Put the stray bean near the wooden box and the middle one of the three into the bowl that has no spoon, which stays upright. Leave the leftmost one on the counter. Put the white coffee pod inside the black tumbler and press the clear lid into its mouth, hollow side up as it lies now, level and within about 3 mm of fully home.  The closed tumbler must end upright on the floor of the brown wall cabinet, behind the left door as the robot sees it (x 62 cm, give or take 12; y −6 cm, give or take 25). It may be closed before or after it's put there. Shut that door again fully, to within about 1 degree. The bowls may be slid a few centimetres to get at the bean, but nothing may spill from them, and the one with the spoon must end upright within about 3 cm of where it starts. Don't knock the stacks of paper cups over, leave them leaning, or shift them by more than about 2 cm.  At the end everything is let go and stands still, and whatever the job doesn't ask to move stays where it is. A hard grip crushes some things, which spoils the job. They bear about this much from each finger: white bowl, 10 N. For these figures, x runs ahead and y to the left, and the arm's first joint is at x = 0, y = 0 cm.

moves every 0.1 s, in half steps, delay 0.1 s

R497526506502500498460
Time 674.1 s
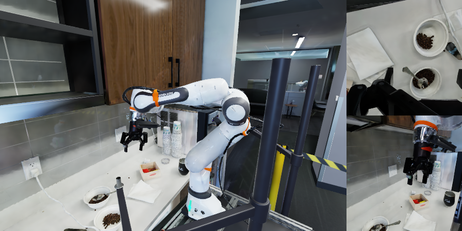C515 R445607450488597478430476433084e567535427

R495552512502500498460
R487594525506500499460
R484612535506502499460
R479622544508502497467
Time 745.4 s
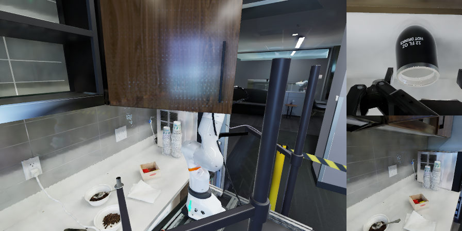C515 R462495549451583527449498414084e544531477

R632486445496488502500
R630488445500490502500
R625494440504492498500
R623496440504492498500
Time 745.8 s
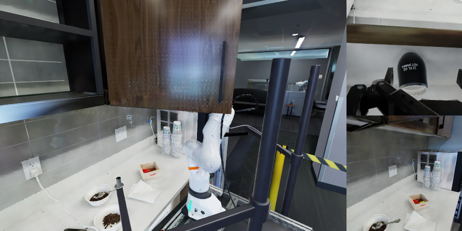C515 R488491538448583521457495410084e559534474

R625498434508496499500
R626500430510500497500e580522444
R622504426513504495500e577526433
R618506425513504495500
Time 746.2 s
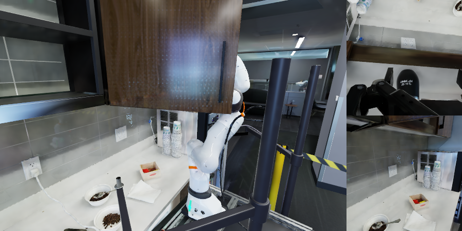C515 R518491523449582524458501409084e576539465

R614506421515506495500
R616510421517508496500
R611510415517510494500
R609510412517512494500
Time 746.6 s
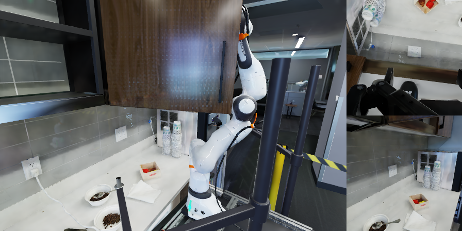C515 R539492509451581533455509411084e587544454

R607512412517514492500
R606514408519516492500e530536417
R600516402519518490500e523536410
R599518397519522488500
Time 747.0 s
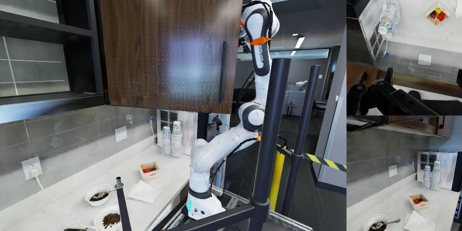C515 R562494491458579546448521417084e593551441

R591522393516528481500
R583524392514532477500
R574524385509538473500
R569526376505542470500
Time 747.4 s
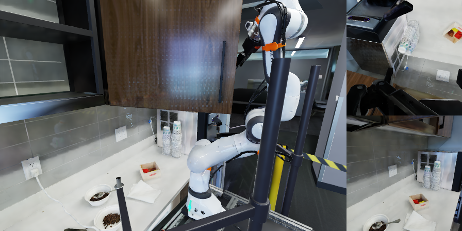C515 R581499470478577559436535431084e594556423

R557528371501544470500
R547530368499546472500
R527530368498544480500
R513526369501540486500
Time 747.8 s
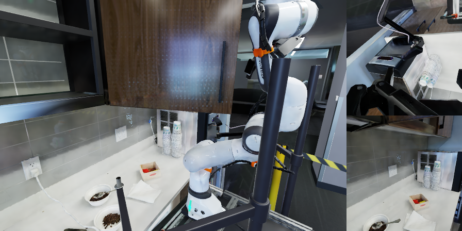C515 R592505444512579560426547453084e586559406

R492520383507534493500
R479516393509530495500
R453510407518528498500e450528439
R437504411524526500500e446532438
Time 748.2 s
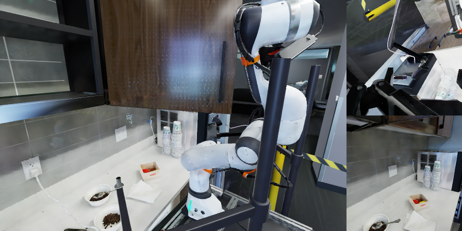C515 R591510421528576559418551473084e577564394

R414496417535520508500
R405488426541514516500
R393474447544508526500
R384470456543508532500
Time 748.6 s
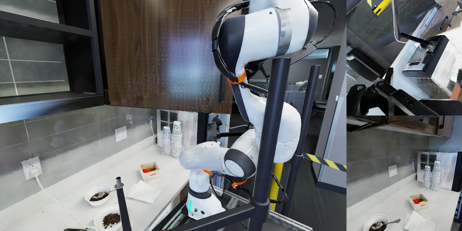C515 R574508405530562572411546497084e567569384

R384468474537508534500
R393472485531508533500
R413472509521506534500
R423472524512506537500
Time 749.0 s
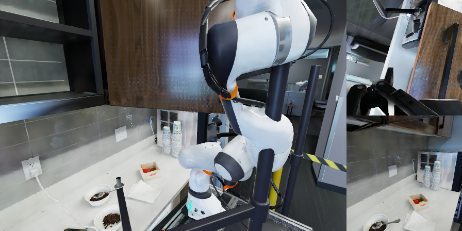C515 R554502401519549585403521510084e559569380

R445478529507506529500
R457482524506506519500
R477496508503504508500
R486502501
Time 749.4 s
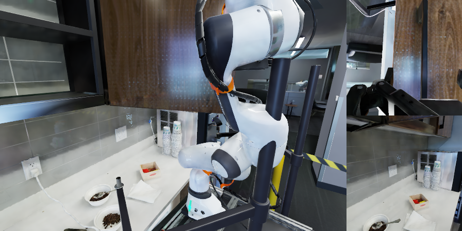C515 R545498406512548587401501513084e557568380

R492500499
R488500497
R488500499
R488500499
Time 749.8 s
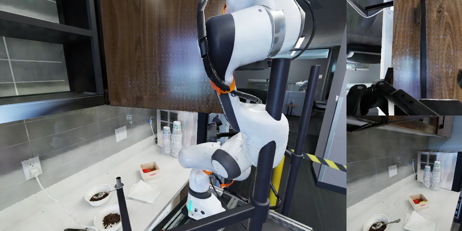C515 R545498406511548587401500513084e557568380

R492500499
hold
hold
hold
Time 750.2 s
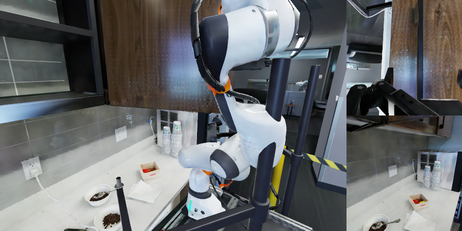C515 R544498406513548587401501514084e556568380

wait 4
R502500516498498500466
R503500534496496502466
R507500547494494503469
R508500545496494504478
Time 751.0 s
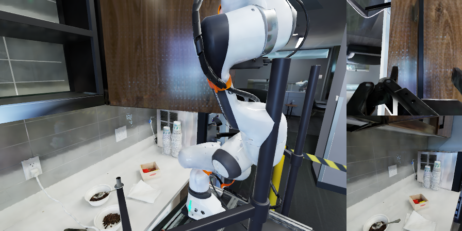C515 R544497411510550586401501512063e559568381

R508502541496494502487
R508502541496494502500
R514502546494492501500
R515500548494490501500
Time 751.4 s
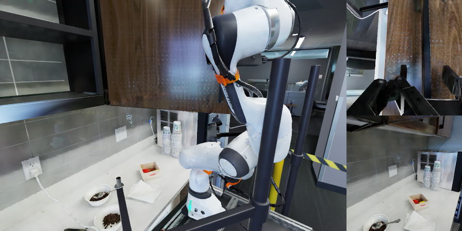C515 R546497419507553584400500508050e565568383

R521500568492488501500
R524500581492488501500
R526500605492484499500
R526500619492480499500
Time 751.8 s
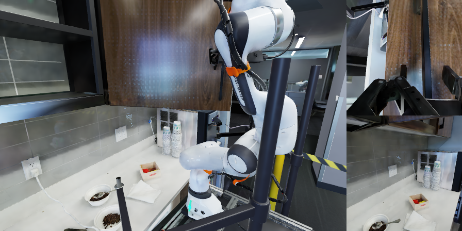C515 R550497433499558581400500499050e573568388

R521500631494478499500
R519500633494476499500
R509500630498476498500
R503498629500474498500
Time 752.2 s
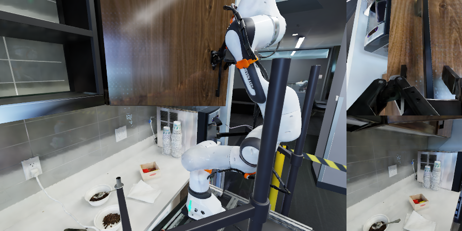C515 R554497460487562577402500483050e585567398

R493498630502474500500
R487500631500474500500
R479500631500474500500
R475500630502476500500
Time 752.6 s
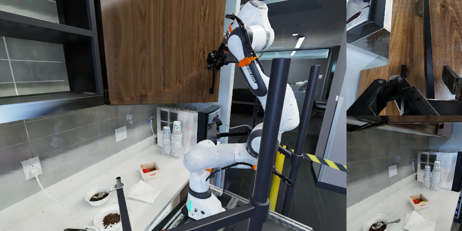C515 R551497490471563572408501462050e596566413

R469500628502476502500e520488556
R465500625502478502500e514484558
R456498622502478500500
R450498620504478500500
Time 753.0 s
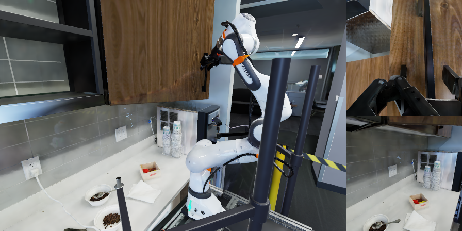C515 R544497512460562568414500448050e599563425

R444500619504478502500
R444500619504480504500
R436498614504482502500
R433496610504482502500
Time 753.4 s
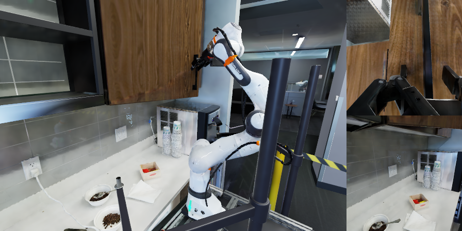C515 R529497539447559561424501435050e599558443

R425496605504482504500
R423498605504480504500
R418498598504480504500e467472569
R418498592504482504500e461472566
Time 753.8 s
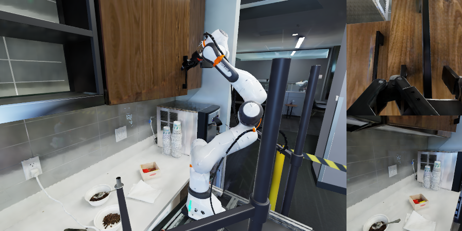C515 R514497558439557555433501426050e596553456

R428496575505484507500
R438498560505484507500
R453500546503486506500
R462500538502490504500
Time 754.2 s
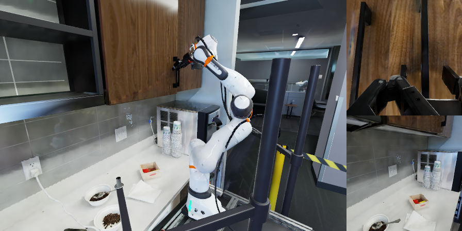C515 R498497572430552549443501418050e589550468

R473496525502494502500
R480498522502494502500
R493500513
R501502508
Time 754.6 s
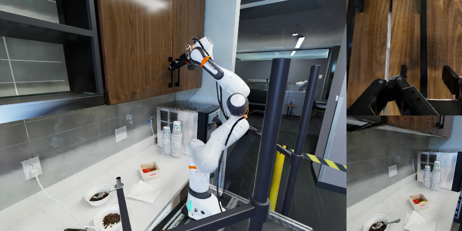C515 R492497576427550546447501415050e586549474

R508500503
R508500503
R506502503
R506502503
R504502502
hold
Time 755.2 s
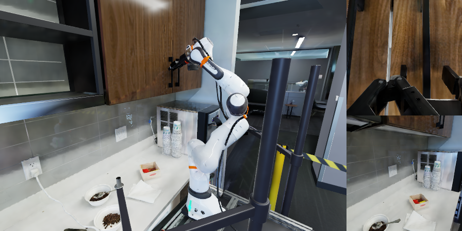C515 R492497577427550546447501415050e586549475

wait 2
R498500502
R496500504
R493500505
R491498505
R491496507
R491498507
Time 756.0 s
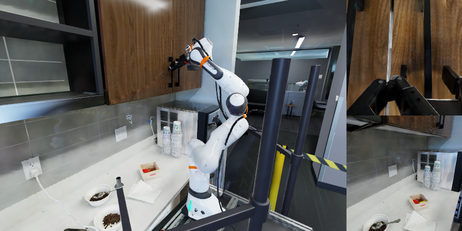C515 R491497578427550546447501415050e586549475

R489498507
R489498505
R491498505
R491498507
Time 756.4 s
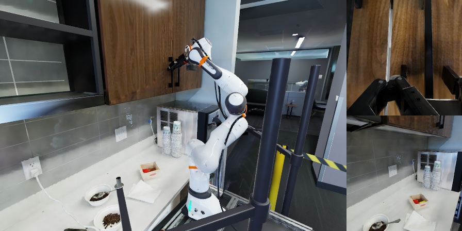C515 R490497578427550546447501415050e585548476

R491498507
R500500500
hold
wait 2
R517488488500500500534
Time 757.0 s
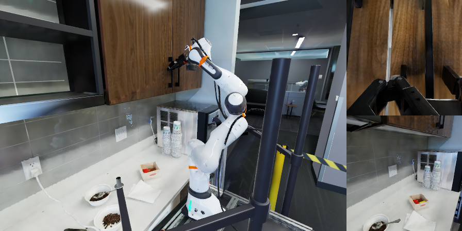C515 R490497579427550546447501415050e585548476

R534476477500500500534
R560462462498500500531
R567456456498500498523
R554464465500498498514
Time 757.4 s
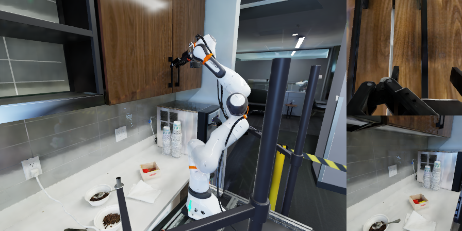C515 R498492574427550546447500415074e586548473

R535476475500498500505
R511492493
R502498498
hold
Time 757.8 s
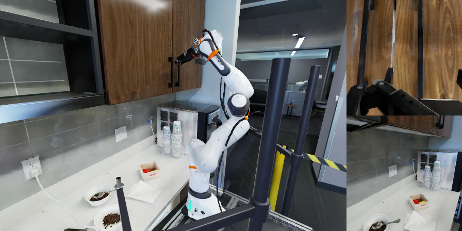C515 R504487569426550546448501415084e586548471

hold
hold
hold
hold
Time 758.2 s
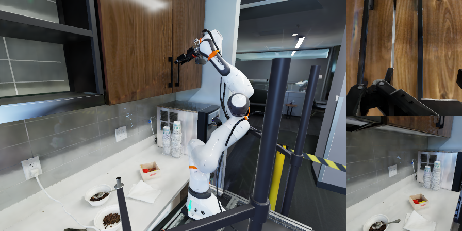C515 R504487569426550546448501415083e586548472

hold
hold
hold
hold
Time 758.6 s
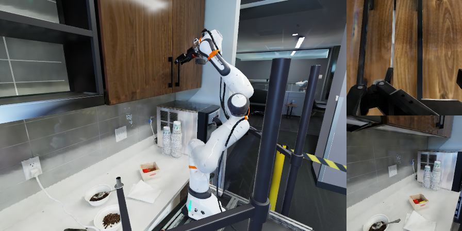C515 R504487569426550546448501415083e586548472

hold
hold
hold
hold
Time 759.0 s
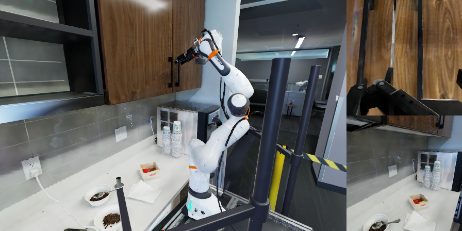C515 R504487569426550546448501415083e586548472

done
